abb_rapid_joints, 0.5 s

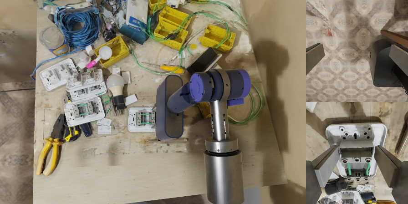R joints 129 -91 -78 -70 8 106 102, 529 -187 31, 1 26 -97, -100 5 0, 48. L joints 57 82 -91 -108 -11 141 -18, 417 472 152, -1 2 -100, -2 -100 -2, 90. Camera 380 -169 748, 27 -2 -96, -2 -100 1
T_ROB_R: MoveAbsJ [129.3,-91.3,-77.5,-70.1,8.4,105.8,101.8], vmax, fine, tool0;
T_ROB_R: g_MoveTo 48.0;
T_ROB_L: MoveAbsJ [57.3,82.0,-90.7,-107.6,-11.3,140.5,-18.5], vmax, fine, tool0;
T_ROB_L: g_MoveTo 90.0;

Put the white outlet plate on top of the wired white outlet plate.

T_ROB_R: MoveAbsJ [137.3,-93.0,-77.7,-68.0,8.7,112.7,101.6], vmax, fine, tool0;
T_ROB_R: g_MoveTo 3.8;
T_ROB_L: g_MoveTo 89.1;
